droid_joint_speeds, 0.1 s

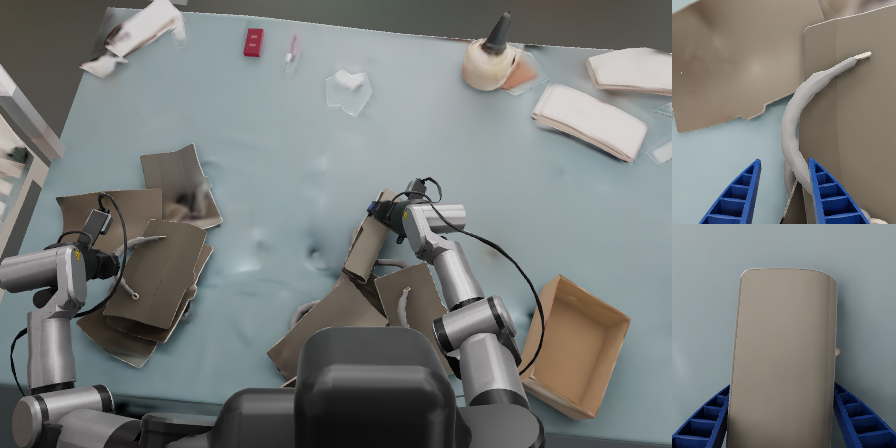R joints -55 -16 14 -40 140 -54 125, 575 -122 43, 43 27 -86, -39 -81 -44, 68. L joints -16 56 12 -77 -127 -74 -60, 431 535 139, 42 4 -91, -23 -96 -15, 36. Camera 13 16 1252, 41 -1 -91, 0 -100 1

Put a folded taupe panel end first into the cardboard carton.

[-0.16, -0.22, -0.06, -0.66, -0.01, -0.76, 0.39, 0.74, 0.00, 0.00, 0.00, 0.00, 0.00, 0.00, 0.00, 0.65]
